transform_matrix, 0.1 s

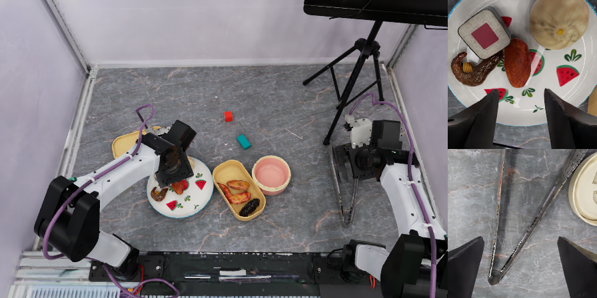R 254 -330 99, 50 5 -87, 22 -97 7, 84. L 240 179 69, 31 11 -94, 38 -92 2, 48. Camera -169 7 969, 49 3 -87, 1 -100 -3
right matrix: 0.840 0.220 0.496 0.254 0.224 -0.973 0.052 -0.330 0.495 0.067 -0.867 0.099; gripper: 0.084
left matrix: 0.869 0.384 0.313 0.240 0.368 -0.923 0.111 0.179 0.331 0.019 -0.943 0.069; gripper: 0.048

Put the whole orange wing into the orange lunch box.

right matrix: 0.839 0.220 0.497 0.254 0.224 -0.973 0.052 -0.330 0.495 0.068 -0.866 0.099
left matrix: 0.862 0.399 0.312 0.240 0.374 -0.917 0.140 0.184 0.342 -0.004 -0.940 0.069
